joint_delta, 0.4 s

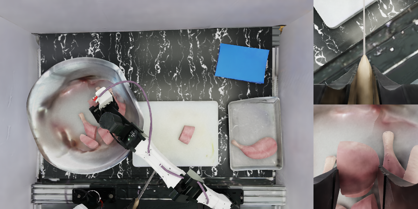R joints 51 152 131 -5 -1 25, 437 258 74, 55 71 -43, 60 -70 -39, 54. L joints -111 65 42 -55 -49 -71, 27 91 105, 65 -41 -64, -54 -84 -1, 20. Camera 455 0 852, -2 1 -100, 0 -100 -1

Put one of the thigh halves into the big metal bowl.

R500503510496498500516 L500500500500500500480
